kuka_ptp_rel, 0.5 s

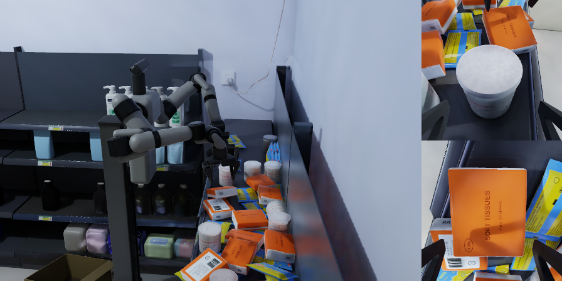R joints 46 101 79 -132 11 2 -92, 379 -305 94, 8 -8 -99, 89 45 4, 89. L joints 52 159 69 -130 103 -17 -10, 378 -98 72, 15 -91 -40, -99 -16 0, 89. Camera 473 -1756 788, -9 94 -34, 100 9 0

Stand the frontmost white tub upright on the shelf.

R: PTP_REL {A1 0.52, A2 0.92, A3 -0.27, A4 -0.41, A5 -1.03, A6 0.92, A7 1.06}
L: PTP_REL {A1 4.72, A2 9.21, A3 4.51, A4 8.38, A5 2.18, A6 0.72, A7 2.14}
L: GRIP(85.9)
